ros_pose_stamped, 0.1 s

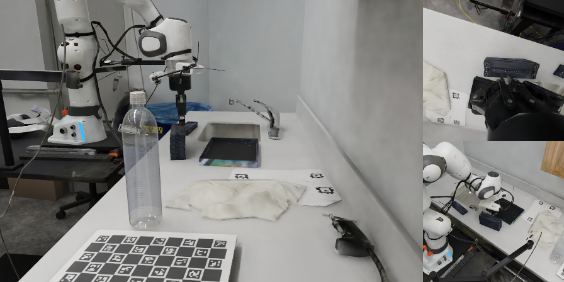R 407 -117 120, 1 0 -100, -23 97 0, 17. Camera 635 -1264 387, -10 95 -28, 99 11 -1
pose: {position: {x: 0.4068, y: -0.1166, z: 0.1195}, orientation: {x: -0.118, y: 0.993, z: 0.000, w: 0.003}}
gripper: {position: 0.0172}

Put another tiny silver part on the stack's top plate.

pose: {position: {x: 0.4362, y: -0.1347, z: 0.1193}, orientation: {x: -0.192, y: 0.981, z: -0.002, w: 0.000}}
gripper: {position: 0.0175}
